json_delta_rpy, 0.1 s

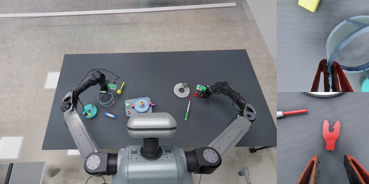R 481 -465 40, 12 22 -97, 88 -48 0, 28. L 524 304 103, 0 -1 -100, -99 16 0, 5. Camera 23 44 1189, 40 1 -92, -3 -100 -2

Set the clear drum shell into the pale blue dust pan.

{"left": {"grip": 0.00}}
